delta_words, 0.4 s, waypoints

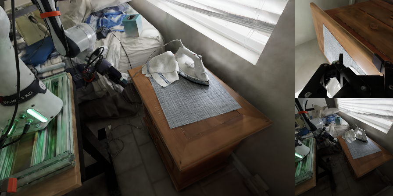R -171 475 537, 71 58 -40, -33 78 54, 65. Camera 815, -9 74 67, 99 12 0

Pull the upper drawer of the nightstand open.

R right 15 down 72 near 24 ccw 3 close 1
